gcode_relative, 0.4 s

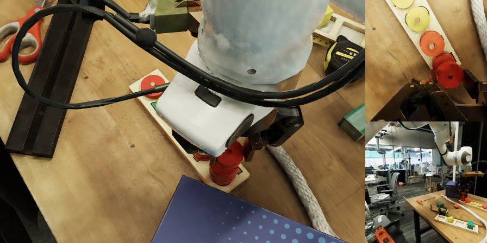R 723 23 80, -1 0 -100, -81 59 0, 36. Camera 911 149 571, -31 -35 -88, -75 66 0

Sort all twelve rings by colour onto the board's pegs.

G91 G1 X1.0 Y-0.4 Z-0.4 A0.0 B0.0 C0.0 S0.3
